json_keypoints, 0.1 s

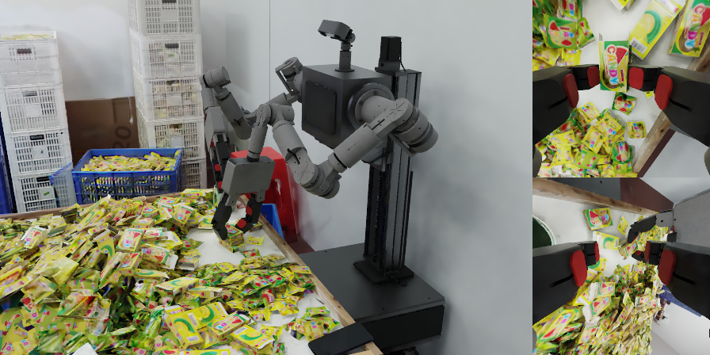R 396 -159 168, 3 69 -72, 5 72 69, 106. L 417 22 46, 20 -13 -97, -94 -30 -15, 28. Camera 903 1675 883, -32 -88 -34, -94 34 0
{"right": {"points": [392.6, -242.2, 254.2, 393.0, -204.2, 124.1, 399.7, -113.8, 211.5]}, "left": {"points": [393.4, 37.9, 162.8, 394.4, 14.8, 42.6, 439.6, 29.2, 49.8]}}

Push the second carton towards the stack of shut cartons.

{"right": {"points": [395.2, -241.7, 255.4, 396.3, -203.1, 125.6, 402.8, -113.2, 213.2]}, "left": {"points": [391.4, 35.5, 163.8, 396.3, 13.9, 44.4, 432.3, 25.2, 49.9]}}
